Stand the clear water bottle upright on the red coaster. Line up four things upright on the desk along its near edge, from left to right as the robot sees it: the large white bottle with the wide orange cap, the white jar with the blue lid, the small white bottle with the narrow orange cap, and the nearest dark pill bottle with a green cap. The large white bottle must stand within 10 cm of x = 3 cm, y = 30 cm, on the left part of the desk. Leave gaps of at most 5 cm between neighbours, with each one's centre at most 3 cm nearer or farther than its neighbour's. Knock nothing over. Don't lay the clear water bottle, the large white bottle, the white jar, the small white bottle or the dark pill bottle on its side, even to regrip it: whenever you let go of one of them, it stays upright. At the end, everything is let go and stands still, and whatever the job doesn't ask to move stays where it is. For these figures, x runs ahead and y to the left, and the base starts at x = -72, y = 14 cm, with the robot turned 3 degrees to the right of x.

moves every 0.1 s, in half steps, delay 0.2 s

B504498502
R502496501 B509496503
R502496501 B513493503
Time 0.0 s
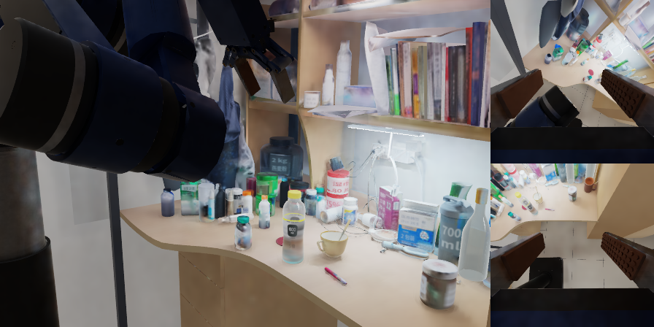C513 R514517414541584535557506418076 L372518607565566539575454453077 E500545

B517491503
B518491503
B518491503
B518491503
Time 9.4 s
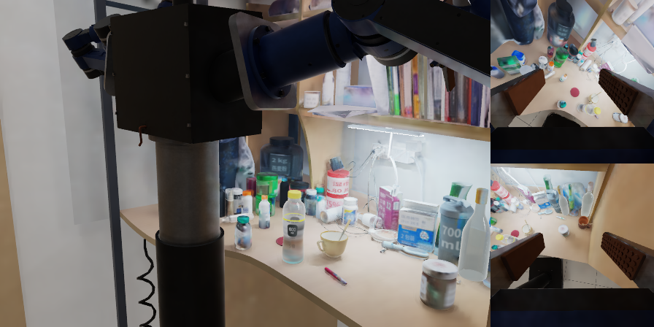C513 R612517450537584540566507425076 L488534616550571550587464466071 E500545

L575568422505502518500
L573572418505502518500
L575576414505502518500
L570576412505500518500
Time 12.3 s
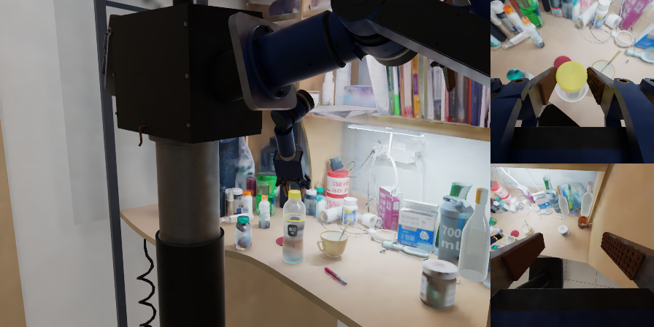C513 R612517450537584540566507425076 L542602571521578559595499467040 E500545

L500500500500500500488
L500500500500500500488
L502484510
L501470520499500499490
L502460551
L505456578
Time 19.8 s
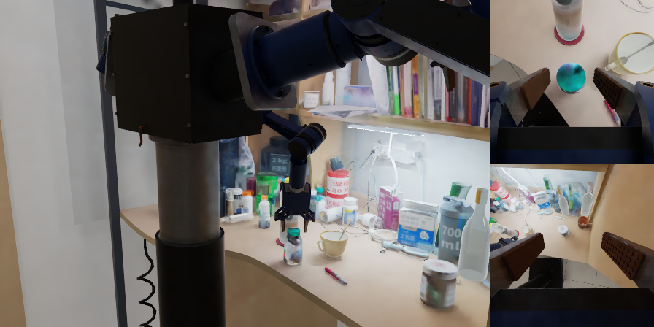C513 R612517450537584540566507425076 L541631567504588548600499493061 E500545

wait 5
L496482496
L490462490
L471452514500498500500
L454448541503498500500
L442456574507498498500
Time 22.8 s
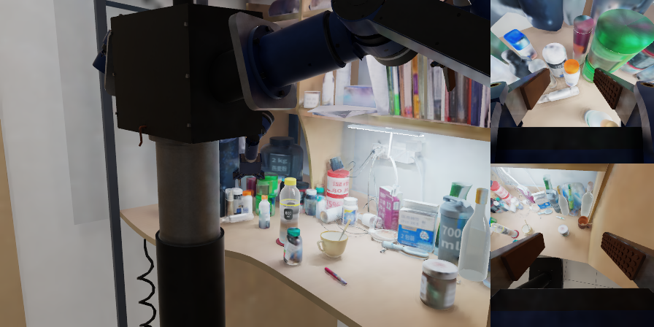C513 R612517450537584540566507425076 L505619661496571570600499507061 E500545

L497528521
L496540534
L496546540
L494538536
L494530527
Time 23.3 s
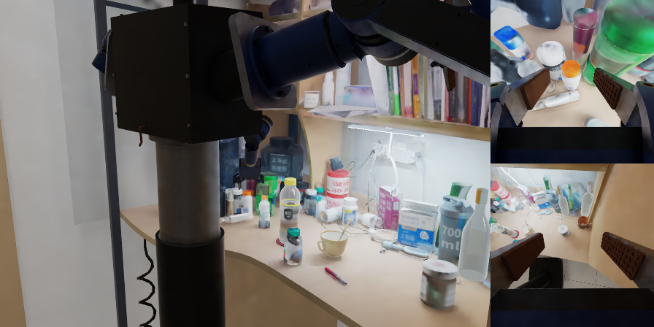C513 R612517450537584540566507425076 L504627669496571570600499506061 E500545

L496522519499500499487
L499514513499500499487
L499504507500500500465
L499496501500500500474
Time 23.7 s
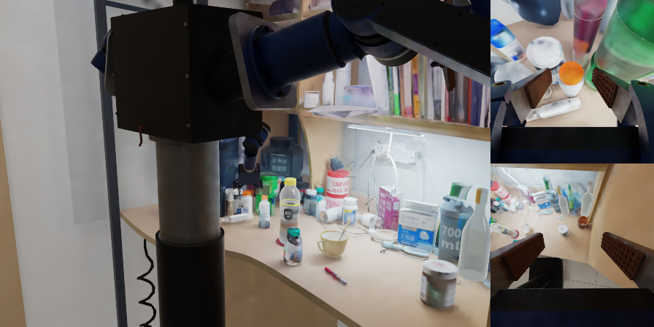C513 R612517450537584540566507425076 L504632673497571570600498506047 E500545

L499496501500500500485
L499498501500500500488
L500500500500500500488
L500500500500500500488
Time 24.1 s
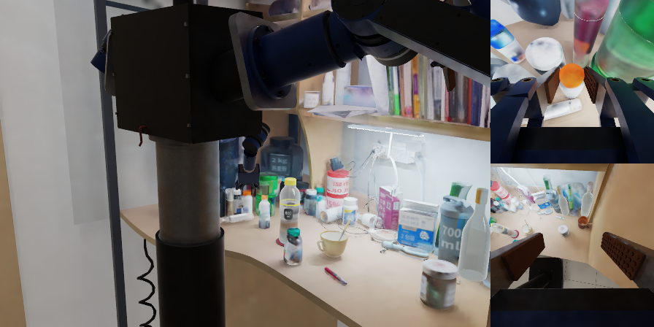C513 R612517450537584540566507425076 L504632673497571570600499506034 E500545

hold
L501482501
L501464501501500501490
L505448494
L508440486
L507454454500496500490
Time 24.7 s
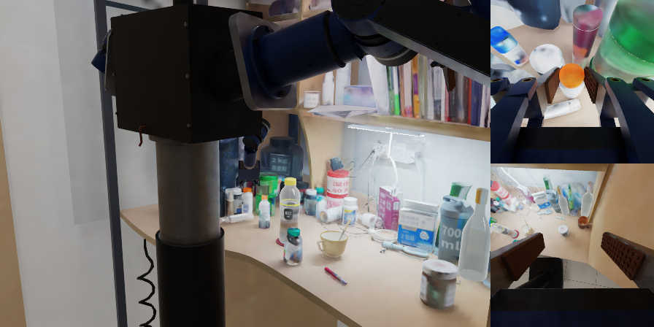C513 R612517450537584540566507425076 L504625672497571570600499506034 E500545

L507470425
L506486396500496500490
L502496380500492500490
L502506371499492499490
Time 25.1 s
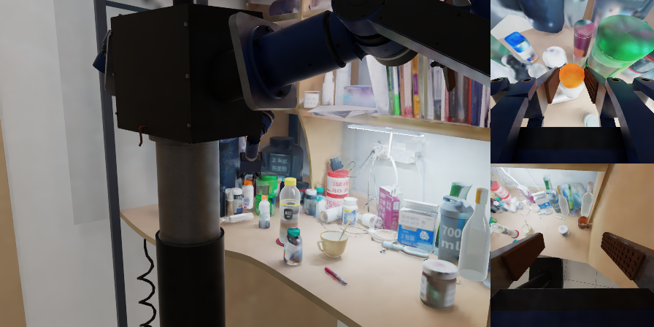C513 R612517450537584540566507425076 L504618655493571570599499511034 E500545

L501512373499494499490
L498520376499496501490
L497528374499494501490
L497534397
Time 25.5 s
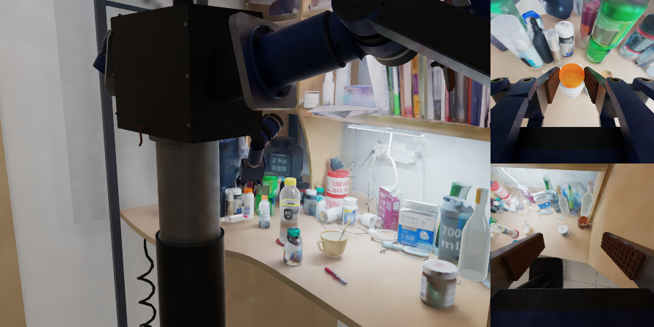C513 R612517450537584540566507425076 L504620628489571570599499517034 E500545

L498538419500498500490
L497536451
L497534470
L498526485
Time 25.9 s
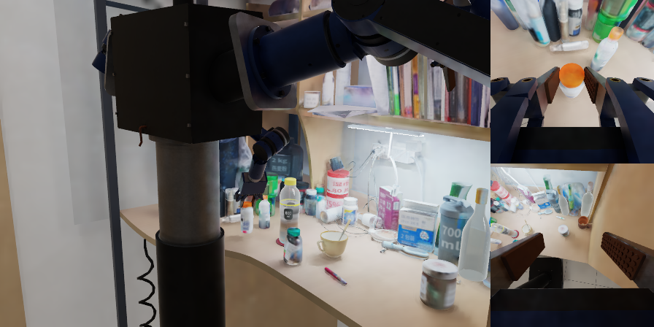C513 R612517450537584540566507425076 L503627613488571569598499519034 E500545

L498518493
L500508497500500500522
L500502500500500500522
L500500500500500500517
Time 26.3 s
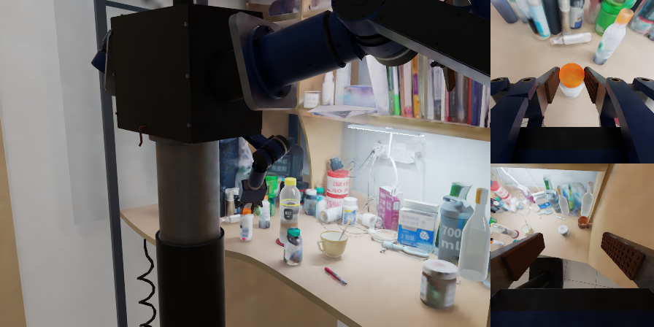C513 R612517450537584540566507425076 L503631612487571569598499519045 E500545

hold
hold
hold
hold
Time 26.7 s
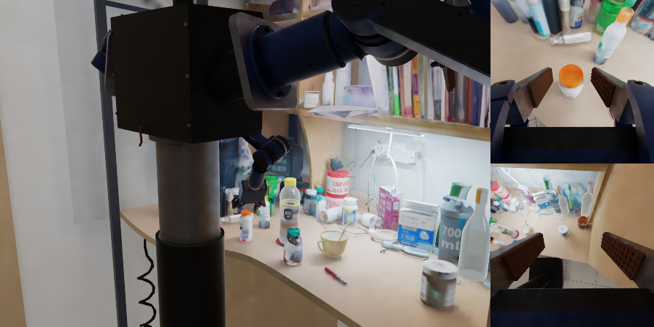C513 R612517450537584540566507425076 L503631612487571569598499519055 E500545

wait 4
L495482506
L490464510
L479460543497500500500
L466460575
L456464601497500500507
L449470608496500502507
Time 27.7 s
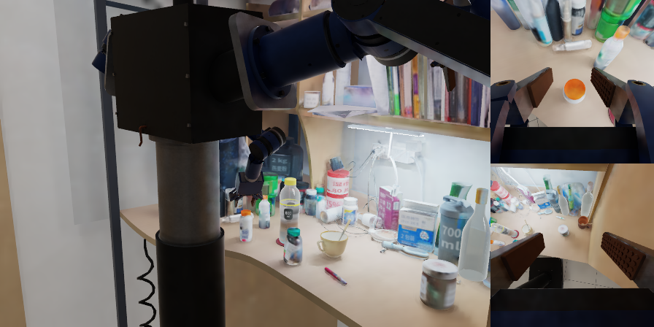C513 R612517450537584540566507425076 L497622623488572568598500518056 E500545

L447472614496498502514
L448476613496498502510
L448480613493498502512
L449482611493498502507
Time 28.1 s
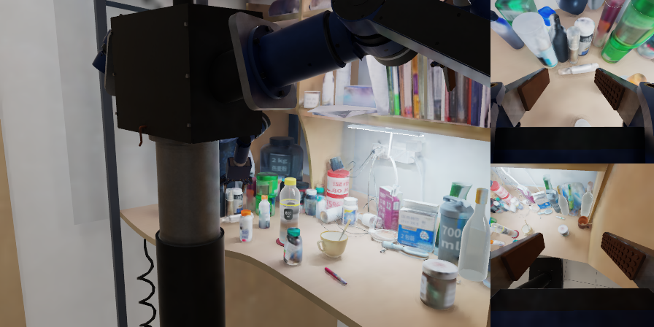C513 R612517450537584540566507425076 L488618643487574565598502518068 E500545

L454484597492498500505
L462488577489498500500
L466490569487502502500
L471494563486508501500
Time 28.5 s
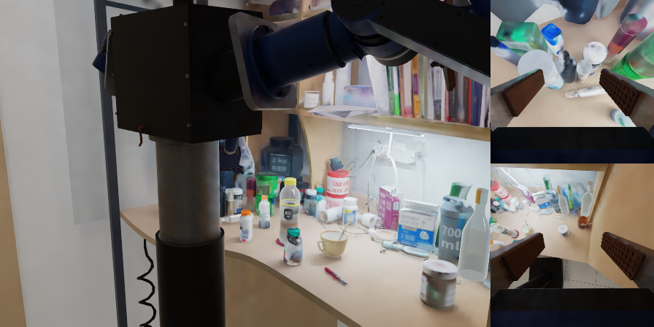C513 R612517450537584540566507425076 L479615663486579559598504518074 E500545

L459496582492508500500
L449498600497508500500
L440510603497506500500
L436524599494506500500
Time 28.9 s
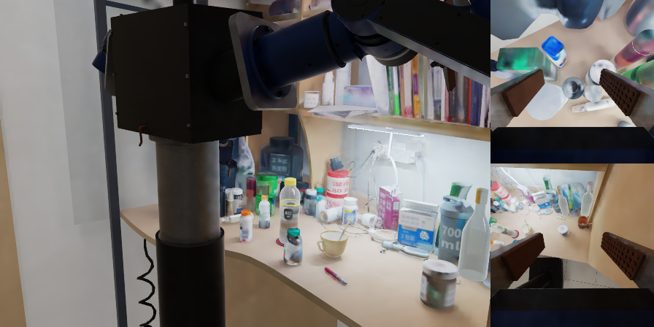C513 R612517450537584540566507425076 L472615680490584554599506509074 E500545

L442540575492504500500
L450550552489500500500
L463548534489498500500
L474544522492498500500
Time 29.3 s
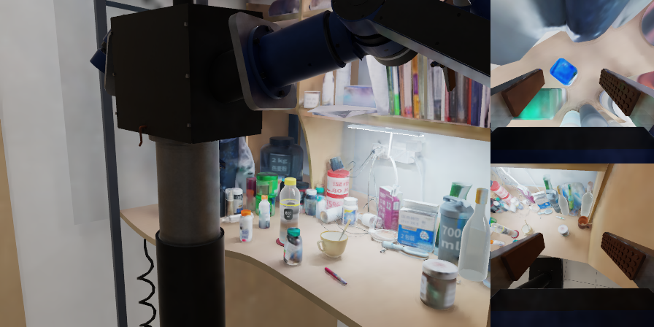C513 R612517450537584540566507425076 L459624698492588548600506506074 E500545

L485536513
L489528509496498499500
L493524507
L496518507
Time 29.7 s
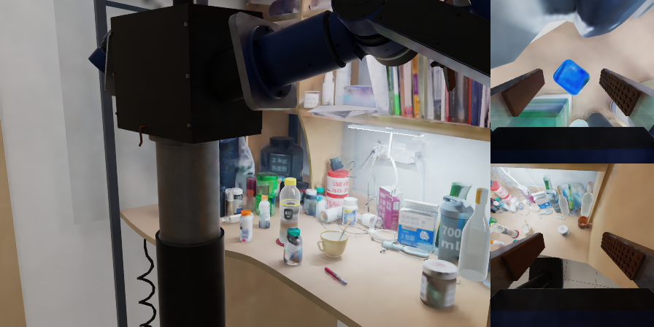C513 R612517450537584540566507425076 L456630701492589544600506506074 E500545

L499510501
hold
hold
hold
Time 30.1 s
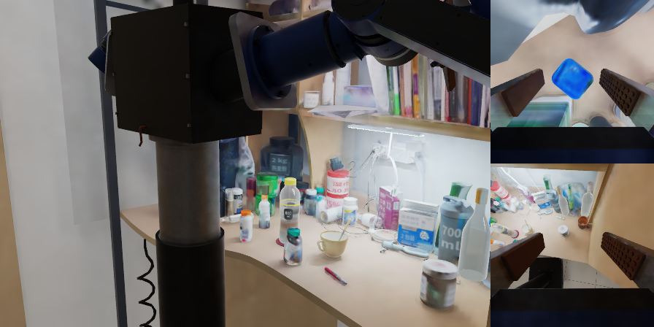C513 R612517450537584540566507425076 L455633702492590544600506507074 E500545

L499508501
L500518503
L500520503
L500520503
L499518504
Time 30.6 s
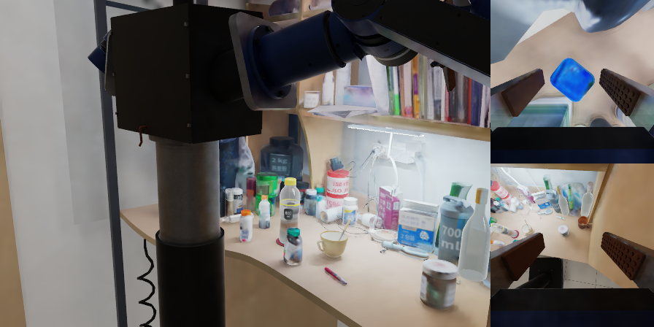C513 R612517450537584540566507425076 L455636703492590544600506507074 E500545

L499516504
L499512504
L499510504
L499504501500500500481
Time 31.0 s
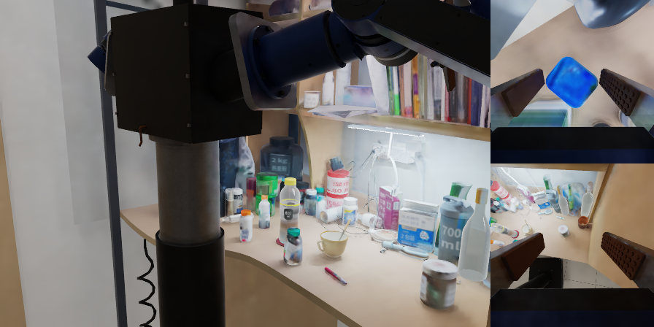C513 R612517450537584540566507425076 L455639704492590544600506507074 E500545

L499500499500500500481
L500500500500500500486
L500500500500500500487
L500500500500500500487
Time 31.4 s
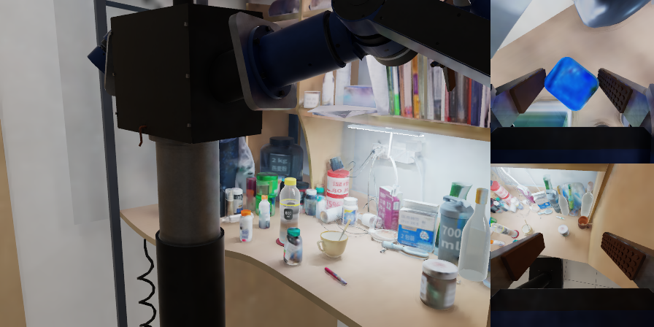C513 R612517450537584540566507425076 L455640704492590544600506506069 E500545

hold
L504490498
L508482497500502500490
L515478492500504500490
L515474492500506500490
L518476492
